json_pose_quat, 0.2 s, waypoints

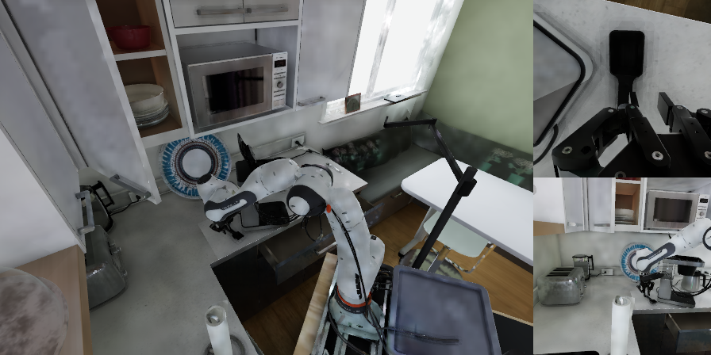R 628 -69 241, -13 -13 -98, 31 94 -16, 29. Camera 72 612 1208, 35 -72 -60, -90 -44 0
{"arm": {"position": [0.628, -0.069, 0.241], "rotation": [0.053, -0.162, -0.983, 0.074], "gripper": 0.029}}

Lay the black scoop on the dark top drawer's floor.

{"arm": {"position": [0.627, -0.096, 0.223], "rotation": [0.068, -0.166, -0.975, 0.133], "gripper": 0.038}}
